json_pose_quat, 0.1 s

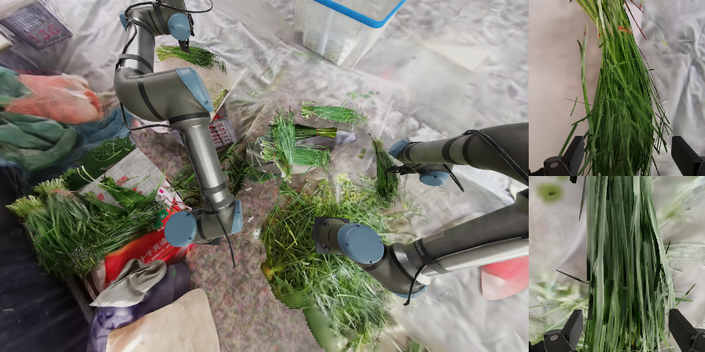R 364 -718 93, 0 0 -100, 5 -100 0, 88. L 929 481 387, 37 25 -90, 92 -21 32, 87. Camera 51 9 946, 28 4 -96, 7 -100 -2
{"right": {"position": [0.364, -0.718, 0.093], "rotation": [0.001, -1.000, -0.023, -0.002], "gripper": 0.088}, "left": {"position": [0.929, 0.481, 0.387], "rotation": [0.024, 0.744, 0.628, 0.226], "gripper": 0.087}}

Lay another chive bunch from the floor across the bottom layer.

{"right": {"position": [0.370, -0.719, 0.077], "rotation": [0.001, -1.000, -0.024, -0.003]}}
